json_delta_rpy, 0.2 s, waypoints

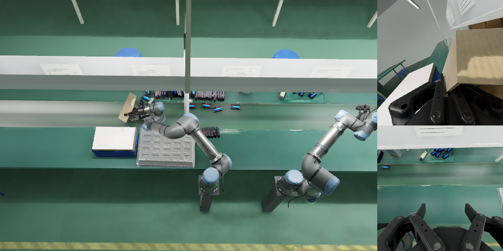R 307 -655 510, 46 1 -89, 0 -100 -1, 87. L 531 993 194, -16 97 -18, 90 7 -43, 7. Camera -759 472 2286, 50 0 -87, 1 -100 1

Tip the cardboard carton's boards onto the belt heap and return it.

{"right": {"position": {"x": 0.1, "y": 0.4, "z": 0.3}, "rotation": {"roll": -0.1, "pitch": 0.0, "yaw": 0.1}}, "left": {"position": {"x": -19.2, "y": 2.2, "z": 21.5}, "rotation": {"roll": 1.4, "pitch": 1.1, "yaw": 0.4}, "grip": 0.07}}
